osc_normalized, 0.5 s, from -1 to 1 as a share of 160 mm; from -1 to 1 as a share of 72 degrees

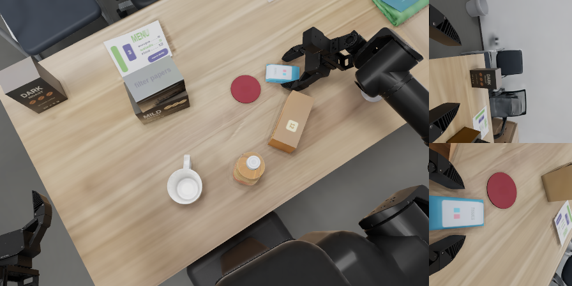R 449 -395 18, 39 51 -76, 79 -61 0, 80. L 474 345 212, 93 -24 -27, -25 -97 -1, 94. Camera 210 1 874, 19 -12 -97, -53 -85 0

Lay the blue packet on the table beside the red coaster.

[0.006, 0.000, 0.003, -0.002, -0.002, 0.000, 0.81, 0.000, 0.000, 0.000, 0.000, 0.000, 0.000, -1.00]
